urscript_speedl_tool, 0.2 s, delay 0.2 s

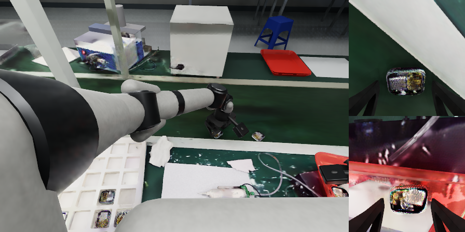R 470 491 174, 0 100 -1, 14 1 99, 56. L 179 563 454, 0 100 1, -78 0 -62, 63. Base. Camera 580, 0 72 69, 100 0 0

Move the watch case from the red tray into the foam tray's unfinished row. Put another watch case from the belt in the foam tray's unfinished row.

speedl(in_tool([0.003, 0.002, 0.015, 0.00, 0.00, 0.00]), a=5) # right
rq_move(161) # right
speedl(in_tool([0.001, 0.004, 0.014, 0.00, 0.00, 0.00]), a=5) # left
rq_move(166) # left
set_base([0.000, 0.000, 0.00])
